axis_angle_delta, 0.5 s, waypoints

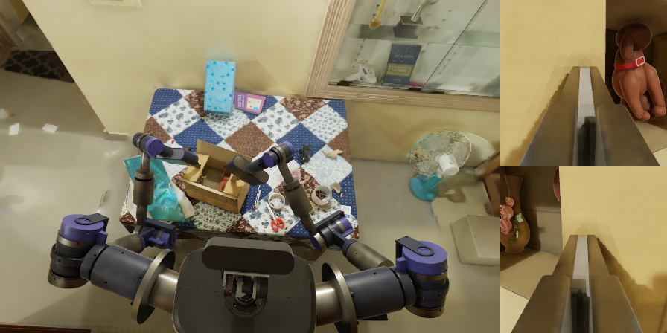R 458 88 217, 17 44 -88, -25 -84 -47, 0. L 504 251 220, 18 -52 -83, -25 -84 47, 0. Camera -133 -1 1391, 49 2 -87, 7 -100 2

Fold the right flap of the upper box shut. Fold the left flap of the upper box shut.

right position: 0.0 0.2 -0.8; rotation: 0.33 0.89 0.32 0.1
left position: 0.0 0.1 -0.7; rotation: 0.26 0.79 0.55 0.2
